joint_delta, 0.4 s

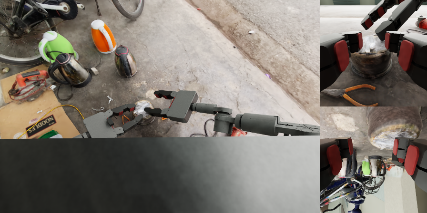R joints 126 -80 -7 50 23 9 26, 559 43 109, 36 74 -56, -89 45 2, 106. L joints -83 -76 132 -35 16 -58 -11, 490 135 119, 54 -80 -25, -84 -55 -5, 68. Torso joints 62. Base. Camera 139 1 979, 41 -1 -91, -1 -100 0

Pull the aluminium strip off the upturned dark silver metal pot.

R504501501513493477497500 L482484501550496474509484 B500500500
